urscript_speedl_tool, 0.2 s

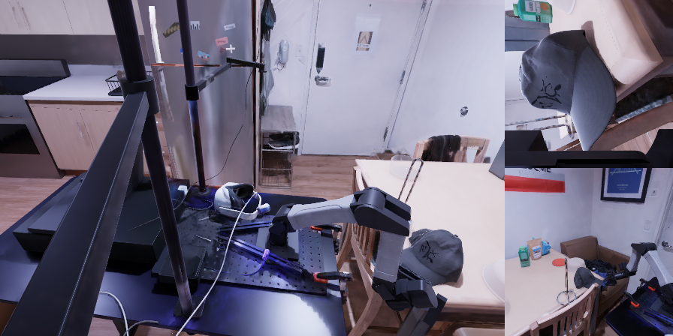R 513 796 575, 71 35 61, -23 94 -27, 40. Camera 831, 0 54 84, 100 0 0

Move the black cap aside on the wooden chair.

speedl(in_tool([0.015, 0.002, 0.056, 0.01, 0.01, -0.01]), a=5)
rq_move(118)
